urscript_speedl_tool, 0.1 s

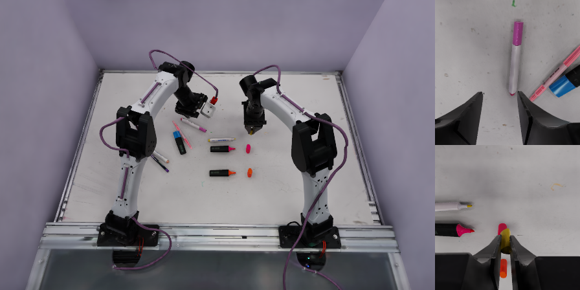R 129 873 539, -2 98 20, 100 2 1, 12. L -105 871 622, 35 94 0, -43 16 -89, 42. Camera 954, 0 88 48, 100 0 0

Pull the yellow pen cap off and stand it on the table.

speedl(in_tool([-0.003, -0.010, 0.036, 0.00, 0.00, 0.00]), a=5) # right
rq_move(255) # right
speedl(in_tool([-0.012, 0.000, 0.005, 0.00, 0.00, 0.03]), a=5) # left
rq_move(133) # left
